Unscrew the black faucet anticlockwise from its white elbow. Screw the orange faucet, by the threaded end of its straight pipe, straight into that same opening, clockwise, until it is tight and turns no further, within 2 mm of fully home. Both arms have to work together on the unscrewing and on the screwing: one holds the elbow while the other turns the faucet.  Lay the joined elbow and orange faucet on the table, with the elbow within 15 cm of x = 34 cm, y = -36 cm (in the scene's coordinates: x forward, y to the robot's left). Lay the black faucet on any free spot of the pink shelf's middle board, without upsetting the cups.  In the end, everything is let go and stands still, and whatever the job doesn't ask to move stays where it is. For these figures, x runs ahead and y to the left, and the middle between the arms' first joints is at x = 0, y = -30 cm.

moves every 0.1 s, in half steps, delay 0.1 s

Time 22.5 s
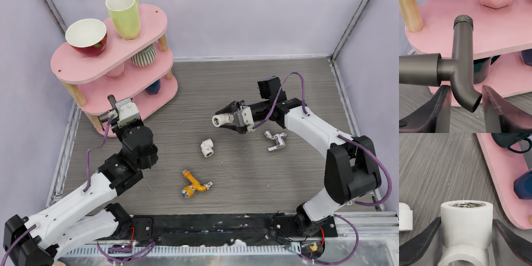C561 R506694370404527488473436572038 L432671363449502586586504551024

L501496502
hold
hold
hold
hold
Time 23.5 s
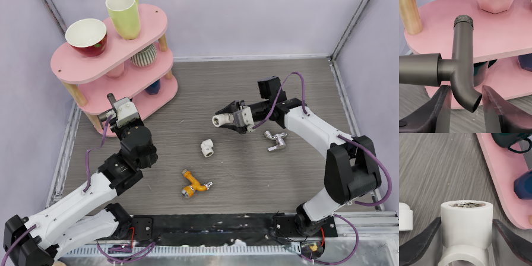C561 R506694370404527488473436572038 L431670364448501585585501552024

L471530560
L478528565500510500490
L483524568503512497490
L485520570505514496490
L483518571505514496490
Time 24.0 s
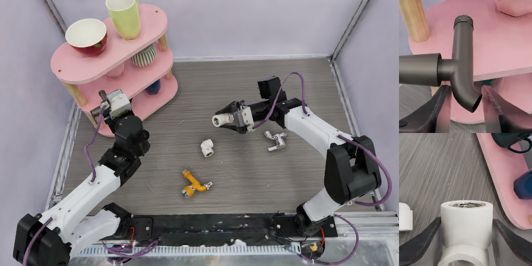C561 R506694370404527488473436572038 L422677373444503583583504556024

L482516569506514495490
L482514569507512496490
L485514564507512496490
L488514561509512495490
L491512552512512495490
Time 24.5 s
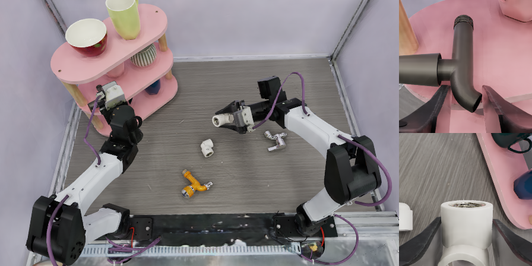C561 R506694370404527488473436572038 L416683384445506583583506555024

L494508546512510495490
L498508535512510495490
L503506526512508495490
L504504517513508497490
L506510511509506498490
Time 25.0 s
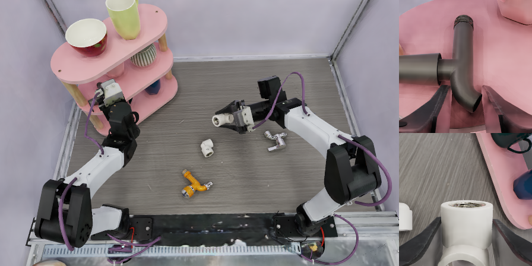C561 R506694370404527488473436572038 L413688390446505584584504553024

L505510509506506498490
L506510508503506497490
L505510506
L505510506
L507510505
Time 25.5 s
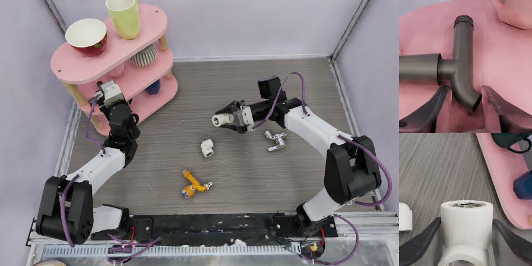C561 R506694370404527488473436572038 L413688391447502585585502553024

L507510505
L507510505
L505510503
L505510503
L504510502
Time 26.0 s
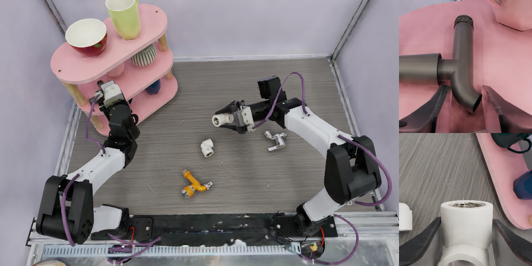C561 R506694370404527488473436572038 L413688391448501585585501552024

L503510500
L503510500
L502510499
L502510499
L502510499
L502510499
L502510499
L502510499
L502510499
L502510499
L499508498
R502494499498504501490 L500504500498500501515
R505486496495508504490 L500498500500500500515
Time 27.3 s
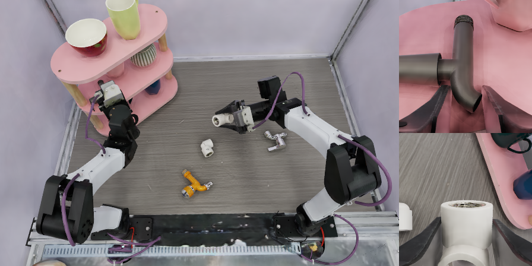C561 R506694370404527488473436572038 L413688392448501586586500552024

R509474495492514506490 L510496487500500500514
R514466491488520507490 L513490471
R518462488485526510490 L519488451
R522458489480532511490 L526484437500494503500
R525456490476534515490 L531484421500492503500
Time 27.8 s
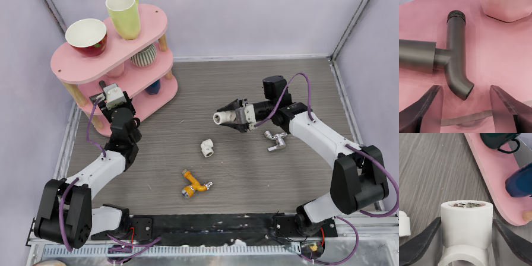C561 R507688368403523494481437576038 L418688389452502588588499548038

R525452492474536519490 L532480409500488503500
R526450491472534523490 L545488422488500517500
R528450490472534526490 L554482443481512531500
R527446488473532530490 L558488476472524544500
R527444486474530532490 L561498496460534556500
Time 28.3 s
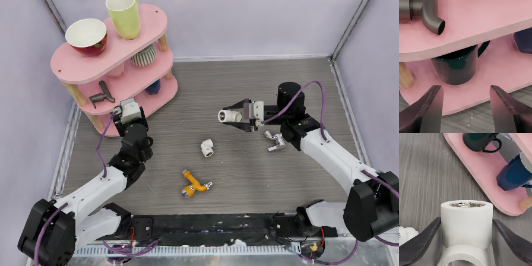C561 R510678364401512508500447585038 L431692377462507592592510537038

R527444483474528534490 L564496509457542561500
R530442480474526537490 L578486519457550561500
R529444476473522540490 L584484514460558561500
R530444473473518540490 L586488510461562560500
R530446470475514542490 L585494500463566559500
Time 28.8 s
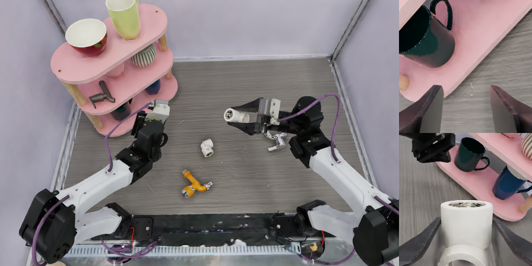C561 R514667357402495517518460590038 L444700377485530594588547499038

R530446467476514543490 L587494496463570556500
R532448466476510543490 L586492489465572555500
R532448463477508545490 L587490486466574554500
R532450461477506545490 L583490478468578549500
R534454459477504545490 L581492472468580547500
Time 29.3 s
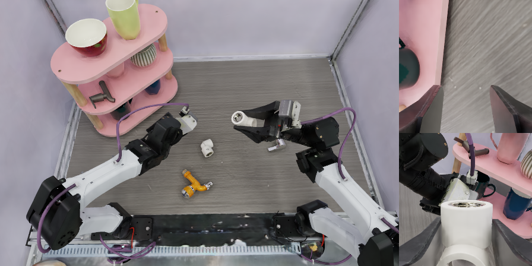C561 R517657347405477520525476594038 L459708373509559580558562448038

R534458456479500543490 L579490464469582544500
R534458456479498543490 L578490457469584541500
R534464459480496542490 L576490448468588537500
R534468462479496541490 L572490443468588534500
R531470469481496539490 L568486434466590528500
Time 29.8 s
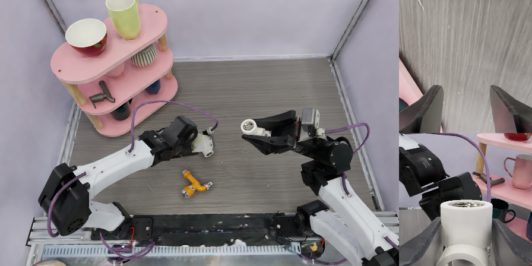C561 R522649336410460517524488596038 L472715362523584550510549413038

R530472473481498536490 L565484428465590524500
R526476481483498532490 L559478418461592519500
R524484488482500528490 L554476409459592516500
R520490496482500525490 L549474403458592511500
R518494500483502524490 L546474398455592508500
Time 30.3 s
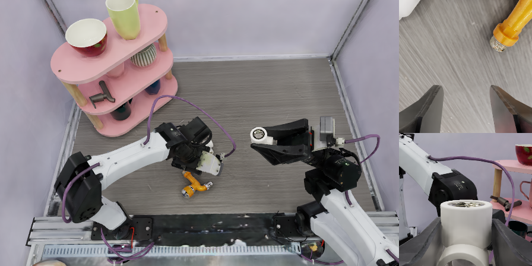C561 R525643327415449513519494598038 L481718345523597509460517410038

R515498509485504520490 L536498418464576504500
R511502514487506516490 L531520441473562499500
R511504517487506513490 L523532468488542495500
R510506518489506512490 L520536489496528493500
R508506519489506512490 L521520503505520491500
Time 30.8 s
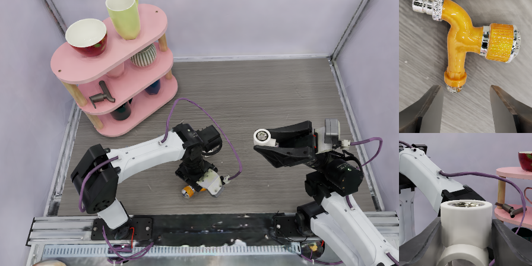C561 R526642325417445513518497598038 L485723331514596477432493427038

R508508519489506512490 L528504516510516487500
R507506518489506509490 L532490520513514484500
R506502516492506506490 L531486519513514484500
R503498510497504505490 L528486518511514485500
R502500506 L528486518511514485500
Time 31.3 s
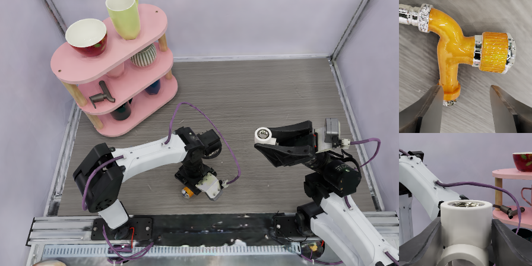C561 R527642327420442518520502598038 L484727330513596476431491429038

L525486515510510487500
L520486512508508491500
L513486510506504492500
L509486508505502493500
L508486509505500496500
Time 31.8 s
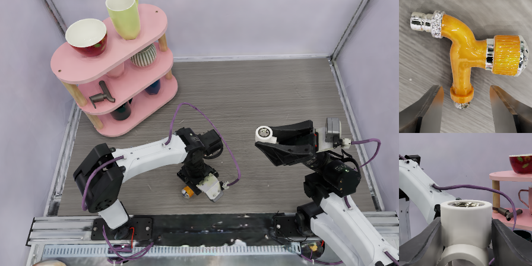C561 R527642328421441519521503598038 L487727331515596477426496433038

L505486506
L502492506
L496498501
L494500499
L494502499
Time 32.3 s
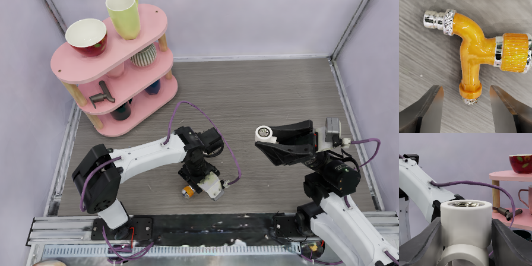C561 R527642328421441519521503598038 L488725332518596479426499433038

L494502499
L494502499
L494502499
L494502499
L496500498
L496500498
L496502498
hold
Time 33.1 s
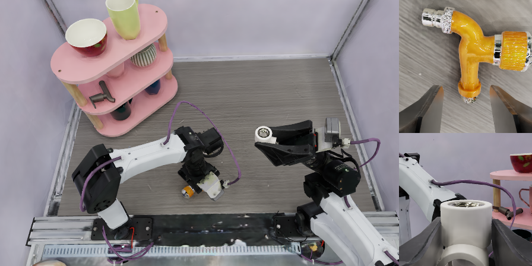C561 R527642328421442519521503598038 L488725332517596479426499433038

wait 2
L489516509
L478530521
L475548523500502500500
L476562525
L490566516500508497500
L500566513500508497500
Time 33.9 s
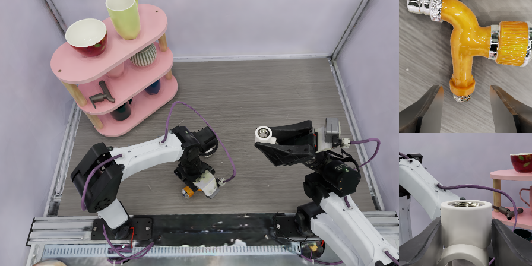C561 R527642328421442519521503598038 L484729334516596479427497431038

L505566509500508497500
L505562506500506497500
L504548505500506497500
L504534505
L504526505499504498493
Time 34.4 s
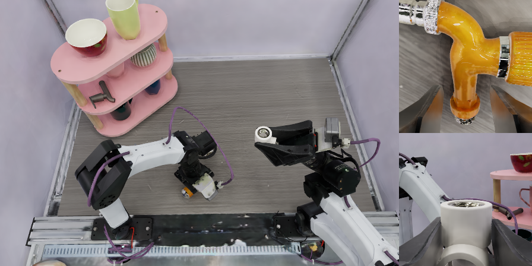C561 R527642328421442519521503598038 L484736335517596479426498432038

L501524502497504500493
L497524500498504501495
L497522500
L497520500
L499514498
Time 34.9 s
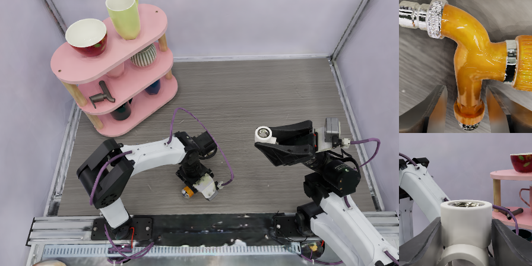C561 R527642328421442519521503598038 L484738335517596480426499433032

L500506500499502498468
L500502497499502498468
L500500497499500498479
L500498497500500500481
L500498497498500501481
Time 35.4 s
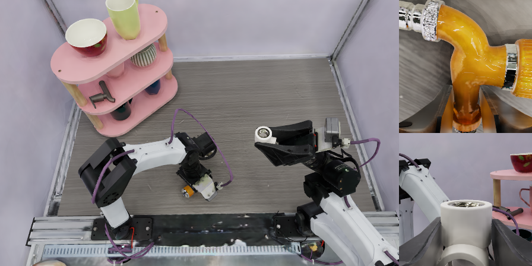C561 R527642328421442519521503598038 L484740336517596479425499434020

L500498497498500501481
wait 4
L500472497
L499446498
L501412502500498500490
L505384506
L512362524514486486490
L512352540522474479490
L516358567533454468490
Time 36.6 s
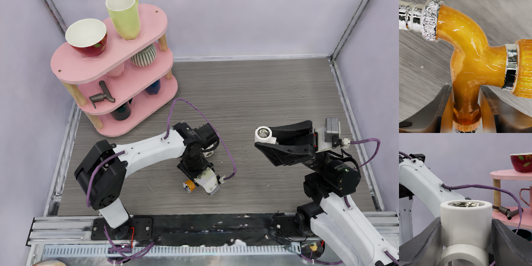C561 R527642328421442519521503598038 L486726338519596481426501433020

L522364593542438460490
L529372614550428454490
L540370625558422447490
L545356631561420439490
L545340634563418432490
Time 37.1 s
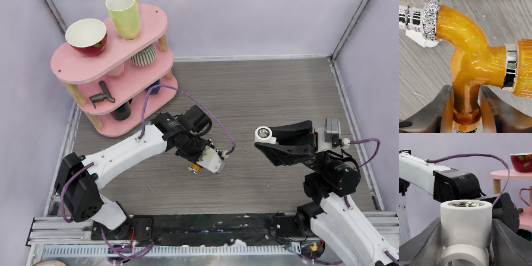C561 R527642328421442519521503598038 L489707351538592510452528417020

L539324629563416425490
L532310624560416419490
L526298616558416413490
L518286610559416408490
L510278600558418403490
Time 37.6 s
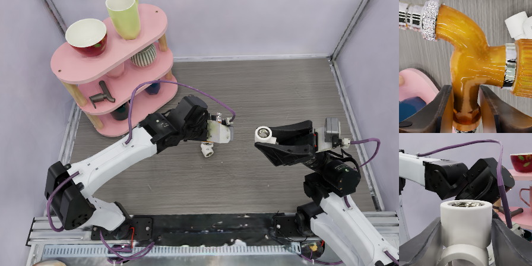C561 R527642328421442519521503598038 L493689367550570551501558418020

L501272592557420399490
L491266580557422393490
L480262571556422389490
L470260555557426386490
L463258543554428383490
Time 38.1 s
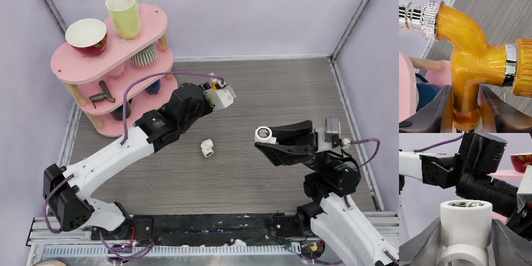C561 R527642328421442519521503598038 L493666381543536583555563445020

L454262532554430380490
L445272524552432377490
L449282513549438377490
L454294501545442378490
L496312464536464393490
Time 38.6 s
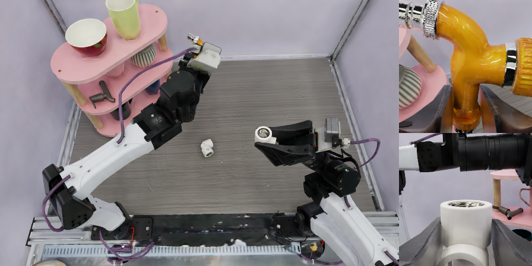C561 R527642328421442519521503598038 L489636387518497598594531484020

L530330429528486407490
L560366399518508431490
L576394391512522449490
L576422391506526464490
L576440394503530472490
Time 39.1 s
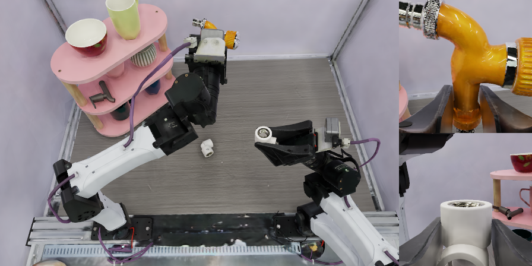C561 R527642328421442519521503598038 L502615373515481597599498485020

L569452392502530477490
L560458391501530479490
L552466393499528480490
L547468394498528481490
L541472396498526481490
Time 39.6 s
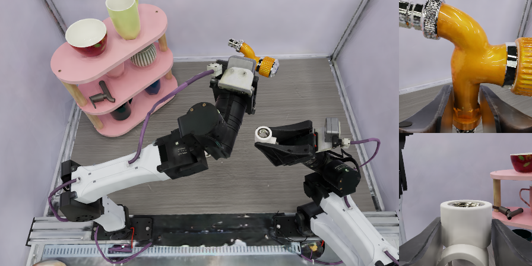C561 R527642328421442519521503598038 L520612352537480591592495462020

L541476396498526481490
L530498416498520481490
L522520435498516481490
L509542467496506480490
L494546484496500480490
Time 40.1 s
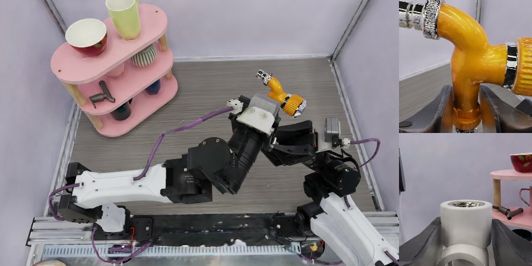C561 R527642328421442519521503598038 L531618334553482583584498446020

L478514492497498471490
L466488494496498464490
L461462496496496464490
R502494499 L463462496496496470490
R502494499 L472462497495496475490
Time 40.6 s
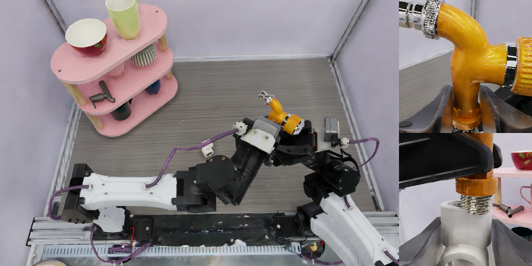C561 R527643328420443519520504598038 L533629333554482582583497445020

R502494499 L472462497497496477490
R502494499 L473462499497498477490
R502496499 L473462499498498478490
R502496499 L475464498496498480490
L477468498498498481490
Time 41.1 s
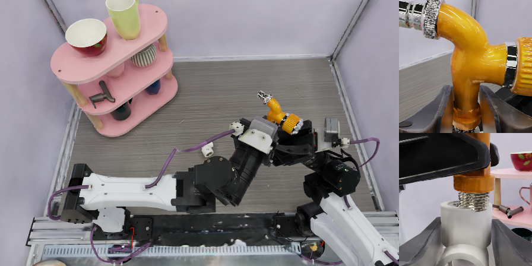C561 R527643328421442519521504598038 L532628333552480583584494446020

L486476499497498487490
L496490501499500493490
L504504502
L507508499
L507508499
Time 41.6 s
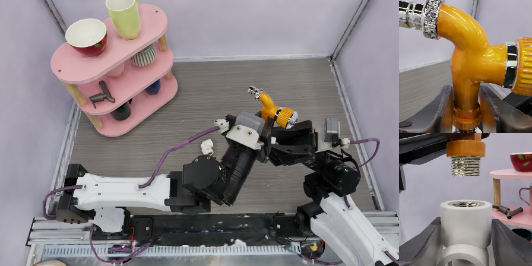C561 R527643328421442519521503598038 L529623332549477584584486447020

L507508499
L507508499
L507508499
L507508499
L507508499
L506508501
L506508501
L506506501
L506506501
L504504499
L504504499
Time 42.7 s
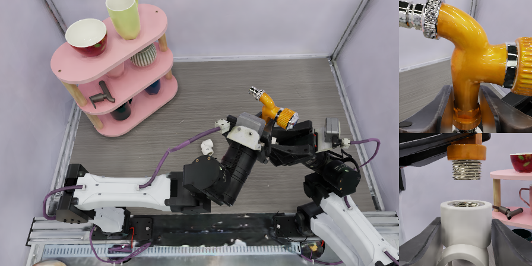C561 R527642328421442519521503598038 L529624332550477583583487446020

L503504500
L503502500
hold
hold
hold
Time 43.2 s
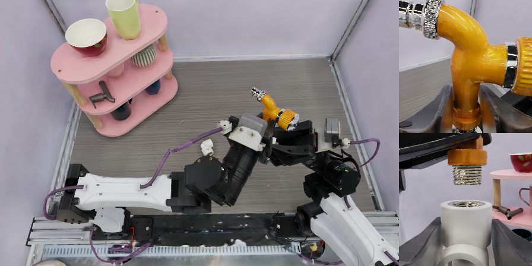C561 R527642328421442519521503598038 L530625332551477583583488446020

L498496501
L498496501
L498504501
L499512498
L497516500
L494518499
L493506501
L490494500501500492490
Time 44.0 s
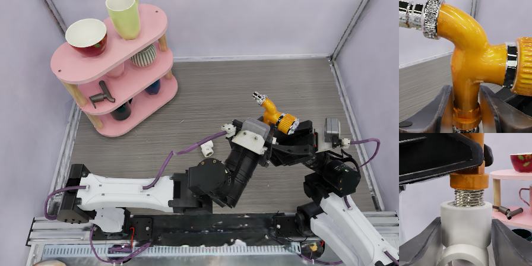C561 R527643328421442519521503598038 L531629332551479583584491446020

L490490500501500492490
L490490500499500493490
L490492500501500494490
L490494500
L490494500
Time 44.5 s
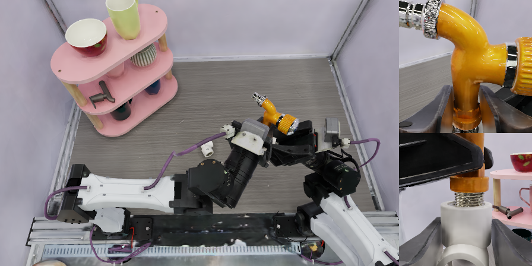C561 R527643328421442519521503598038 L531629332551478583583489446020

L492496499
L493496501
L493496501
L493498501
L493500498
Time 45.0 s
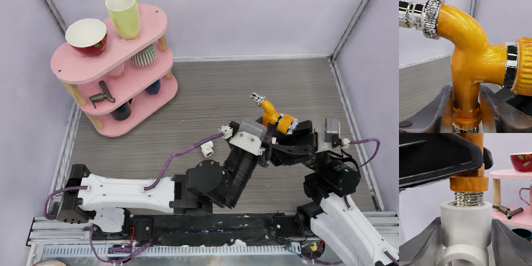C561 R527643328421442519521503598038 L530629332551477583583488446020

L494500499
L497502500
L497504500
L497506500
L499512498
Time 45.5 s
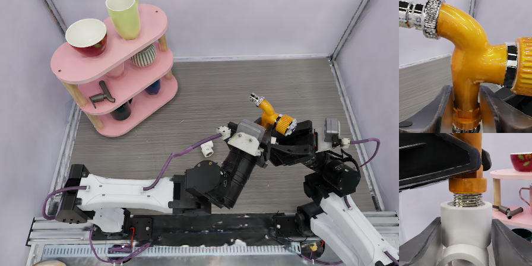C561 R527643328421442519521504598038 L530629332551477583583487446020

L500514497
L503520497
L503524497
L503522497
L503526497
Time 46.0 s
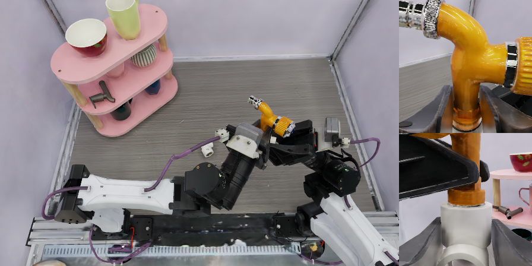C561 R527642328421442519521504598038 L530631332551476583583486445020

L503524497
L506524498498498507490
L506524498499498508490
L506524498499498511490
L506524498499498511490
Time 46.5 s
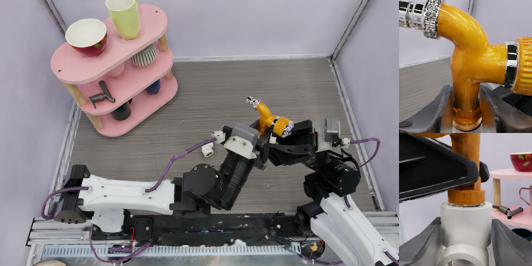C561 R527642328421442519521504598038 L529631332550474583582483445020

L506524498499498511490
L506524498499498511490
L506524498499498511490
L507522499499498511490
L507522499500498510490
L507520499499500508490
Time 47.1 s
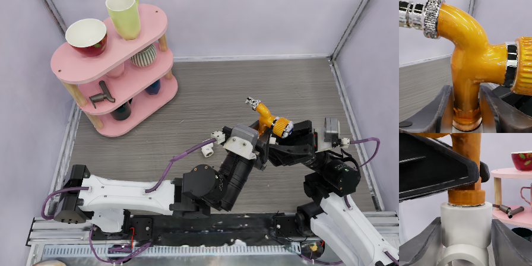C561 R527643328420443518520503598038 L529631332549475583582483446020

L506518501499500508490
L506518501501500507490
L507522499500506503490
L509526495499512498490
L511528494499520498490
R504494505 L513528497499526498490
R505492506498504504490 L516526497499532498490
